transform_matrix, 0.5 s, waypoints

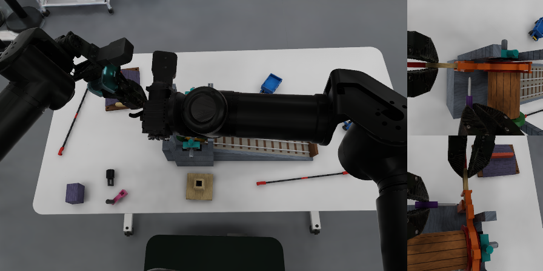R 463 132 189, 34 15 -93, -1 -99 -16, 11. L 536 197 175, 0 -47 -88, -100 0 1, 8. Camera 146 -4 860, 39 4 -92, 2 -100 -4
right matrix: 0.940 -0.011 0.342 0.463 -0.066 -0.987 0.149 0.132 0.335 -0.163 -0.928 0.189; gripper: 0.011
left matrix: 0.007 -1.000 -0.002 0.536 -0.880 -0.005 -0.475 0.197 0.475 0.005 -0.880 0.175; gripper: 0.008

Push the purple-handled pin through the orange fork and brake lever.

right matrix: 0.938 -0.008 0.347 0.463 -0.062 -0.987 0.145 0.131 0.342 -0.158 -0.926 0.175; gripper: 0.000
left matrix: 0.008 -1.000 -0.001 0.536 -0.880 -0.006 -0.475 0.197 0.475 0.005 -0.880 0.175; gripper: 0.000
